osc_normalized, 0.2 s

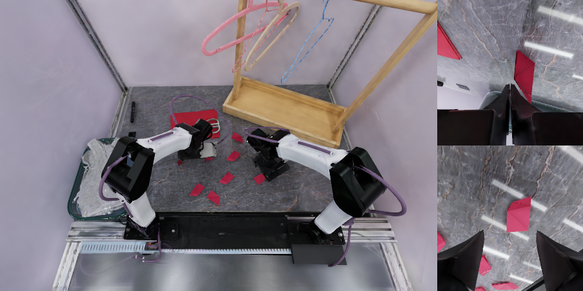R 235 -128 55, 15 -19 -97, -86 -52 -3, 64. L 302 223 58, 22 24 -95, -96 -14 -26, 0. Camera -99 27 857, 49 4 -87, 3 -100 -3

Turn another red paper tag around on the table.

[0.003, 0.001, 0.000, 0.000, 0.000, 0.000, -0.53, -0.032, -0.055, 0.059, 0.000, 0.000, 0.000, 1.00]
